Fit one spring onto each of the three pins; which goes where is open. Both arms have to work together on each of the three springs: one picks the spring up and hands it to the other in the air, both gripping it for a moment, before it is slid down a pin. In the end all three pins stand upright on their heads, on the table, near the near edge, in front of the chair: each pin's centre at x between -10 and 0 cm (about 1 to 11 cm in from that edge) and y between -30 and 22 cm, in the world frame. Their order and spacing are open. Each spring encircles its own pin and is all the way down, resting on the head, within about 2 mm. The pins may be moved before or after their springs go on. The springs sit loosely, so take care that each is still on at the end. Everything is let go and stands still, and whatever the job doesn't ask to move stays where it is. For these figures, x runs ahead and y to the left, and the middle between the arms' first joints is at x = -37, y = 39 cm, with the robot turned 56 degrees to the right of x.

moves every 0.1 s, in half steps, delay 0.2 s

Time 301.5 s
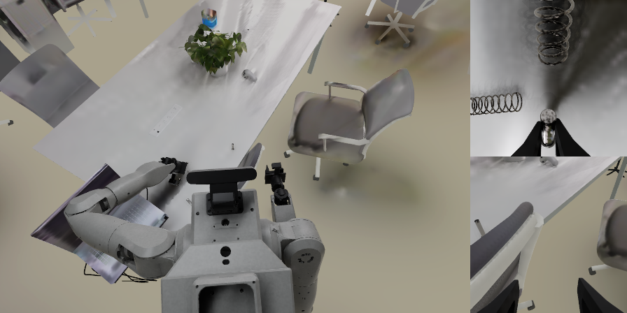C561 R543793402487533593599503512047e554792244 L418832417518592534404509527011e351738318

R493474514505482512500 L549474516475480486490
R495472516503482512500 L549476516473480486490e524496550
R495474516501480510500 L545476519473480486490e526490554
R493472518499478508500 L542470525475480488490
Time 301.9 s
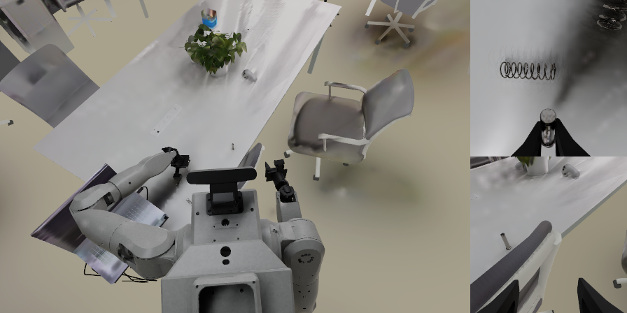C561 R541788404473528592596513525047e558793247 L425827419522596519403521509011e354739324

R493470518500478504500 L544468529477478488490
R495470518500480502500 L546476524475480488490
R493470519496478502500 L549482518473480486490
R491472519494478500500 L547482518475480486490e530488548
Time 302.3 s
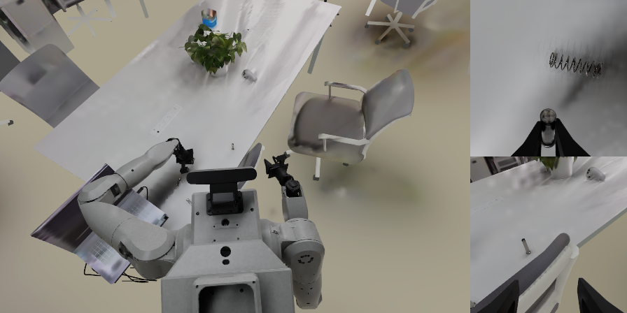C561 R539783407457526587590518539047e566794254 L433824421529596503405530488011e359739333

R492468523494478496500 L547482520475480488490e531486546
R492468523494480494500e573494568 L542478525475480490490
R492468523493480489500e577488570 L548476528475478486490
R488470523493480485500 L551480522475478486490
